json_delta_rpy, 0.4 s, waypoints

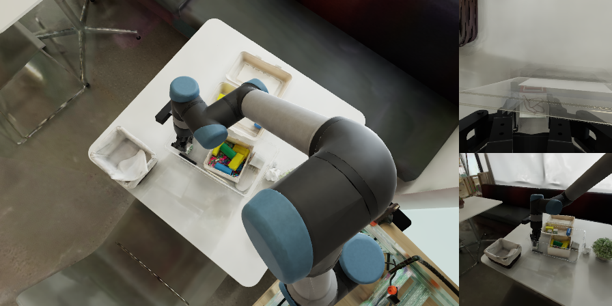R 570 141 46, -10 24 -97, 31 -92 -26, 28. Camera 274 197 945, 19 -16 -97, -64 -77 0

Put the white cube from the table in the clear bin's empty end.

{"arm": {"position": {"x": -1.0, "y": 2.8, "z": -1.1}, "rotation": {"roll": -0.1, "pitch": -0.4, "yaw": -0.4}, "grip": 0.00}}
